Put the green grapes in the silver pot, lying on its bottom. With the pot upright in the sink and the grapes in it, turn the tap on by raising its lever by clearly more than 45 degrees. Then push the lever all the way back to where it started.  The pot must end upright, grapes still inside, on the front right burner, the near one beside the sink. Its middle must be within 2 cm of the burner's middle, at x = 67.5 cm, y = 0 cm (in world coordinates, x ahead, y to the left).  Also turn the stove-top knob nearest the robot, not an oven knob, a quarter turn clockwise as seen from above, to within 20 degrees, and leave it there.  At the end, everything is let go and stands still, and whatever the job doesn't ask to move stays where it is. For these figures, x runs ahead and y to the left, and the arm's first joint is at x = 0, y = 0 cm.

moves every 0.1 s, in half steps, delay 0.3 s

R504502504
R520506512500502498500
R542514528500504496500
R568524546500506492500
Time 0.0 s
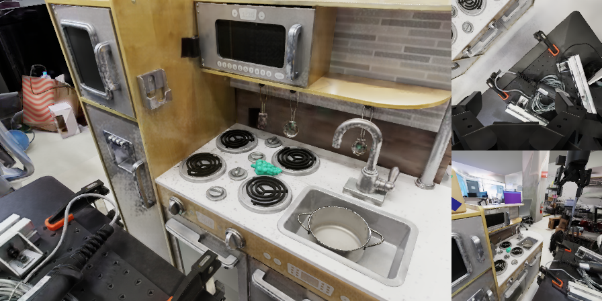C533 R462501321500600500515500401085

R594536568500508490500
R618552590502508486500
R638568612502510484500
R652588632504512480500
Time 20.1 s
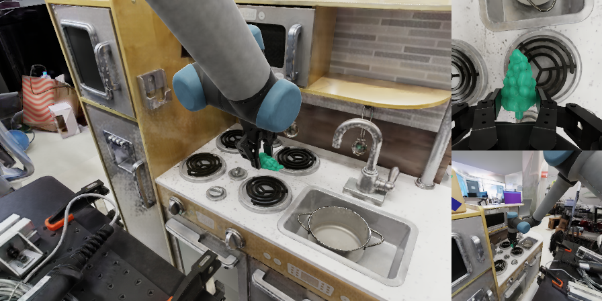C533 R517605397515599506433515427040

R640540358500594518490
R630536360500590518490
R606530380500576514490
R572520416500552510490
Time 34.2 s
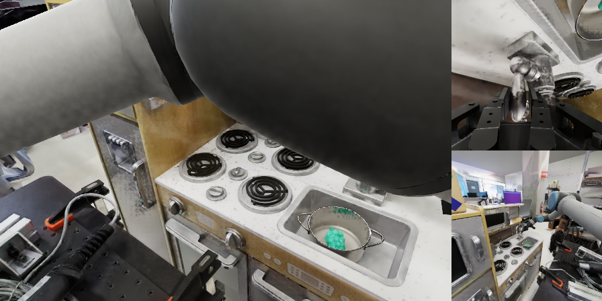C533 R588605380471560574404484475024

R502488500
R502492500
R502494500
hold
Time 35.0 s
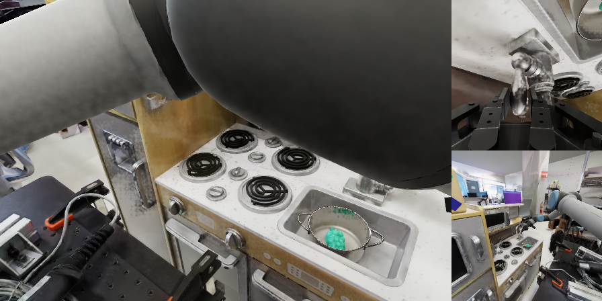C533 R588603380471561574404487474024

R506504510494514516500
R510508516490522528500
R514512520486530536500
R514520526484534542500
R512524528484536544500
R512530528484536546500
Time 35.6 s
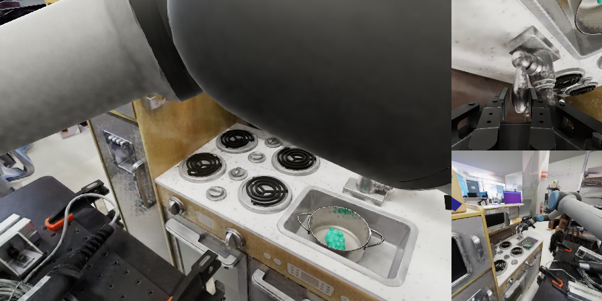C533 R589603381472561574404481479024

R510532528484536546500
R510536526484536548500
R508540526484536548500
R506542524484536546500
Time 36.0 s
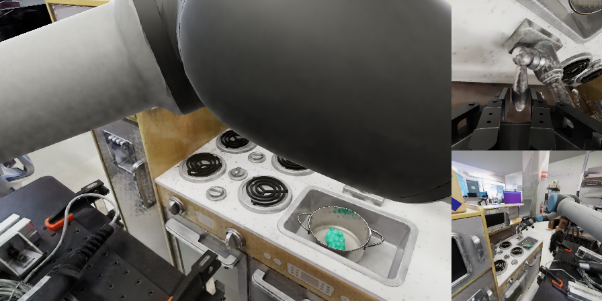C533 R591604383472561574406466493024

R504544522484536546500
R502544518484536546500
R502546516484536546500
R500540512486530540500
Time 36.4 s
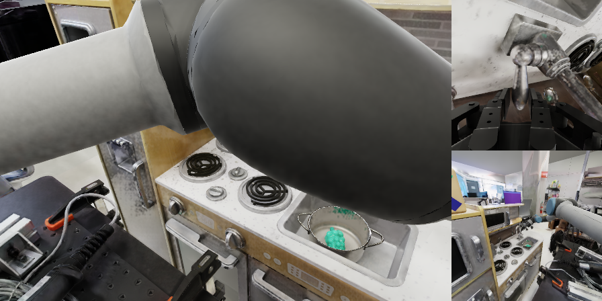C533 R594607386472561574416447512024

R498536510488524534500
R496528508492516524500
R494522506494510514500
R494512500498500502507
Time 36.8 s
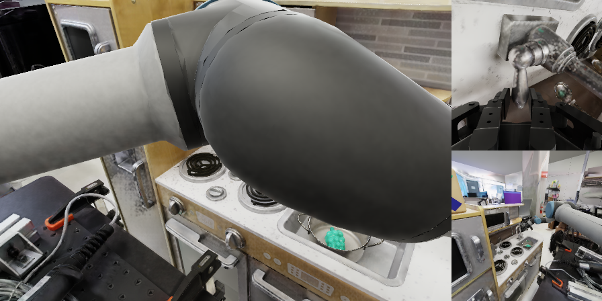C533 R595611387472560575430434527024

R496502496502494494507
R500492482504492492507
R504482470502492494507
R510464448502496496500
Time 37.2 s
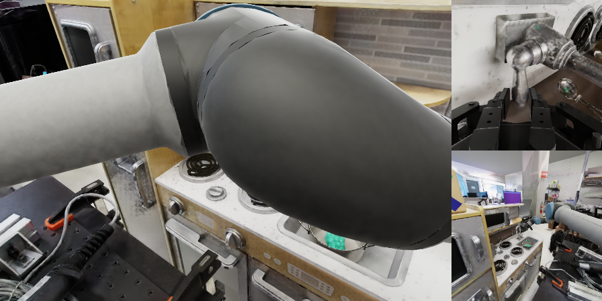C533 R595612388472560574436430532024

R516450430
R514446424
R510446424
R506460442
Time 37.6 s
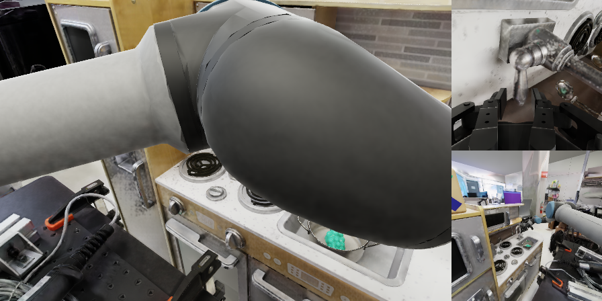C533 R595610384471560574433432530031

R502474462
R500486478
R498494490
R498498496
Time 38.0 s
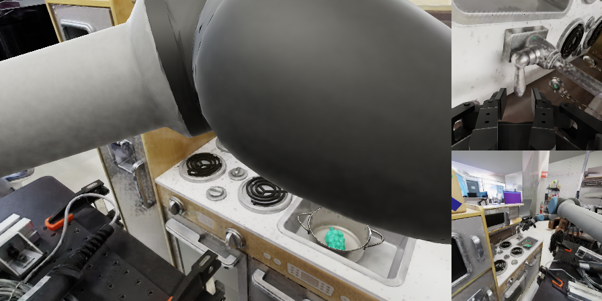C533 R597604376471560574433432529031

hold
hold
hold
hold
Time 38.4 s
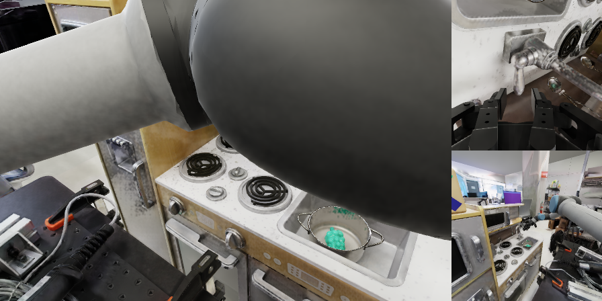C533 R597602374471560574433432529031

R494506500496500500500
R480518494486502502500
R460534486470506506500
R434552474452512508500
R412564458434520510500
R392570438420528508500
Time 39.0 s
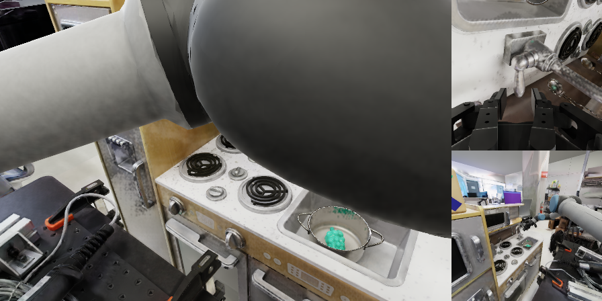C533 R596603373471562573433432531031

R378566420410538504500
R370556402406548496500
R368540390408554490500
R372524386414558482500
